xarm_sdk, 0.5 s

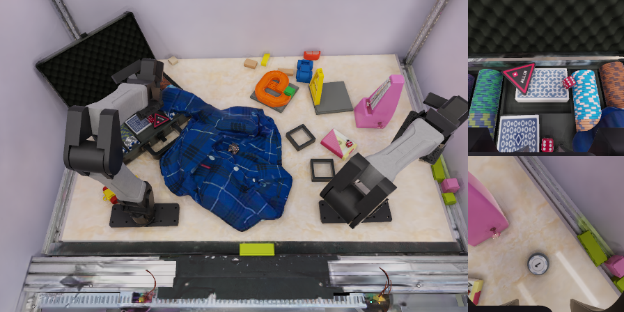R 130 -450 117, 44 -31 -84, -58 -81 0, 64. L 324 319 77, 50 45 -74, 65 -76 -1, 36. Camera -325 20 950, 48 2 -88, -1 -100 -3
right.set_servo_cartesian([130.1, -450.1, 116.5, 179.9, -32.4, -35.4])
right.set_gripper_position(739)
left.set_servo_cartesian([323.6, 318.9, 77.3, -178.9, -42.1, 40.2])
left.set_gripper_position(408)

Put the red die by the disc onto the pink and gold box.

right.set_servo_cartesian([130.0, -450.0, 116.7, 179.9, -32.5, -35.4])
right.set_gripper_position(736)
left.set_servo_cartesian([328.0, 317.2, 61.3, -179.5, -41.2, 38.3])
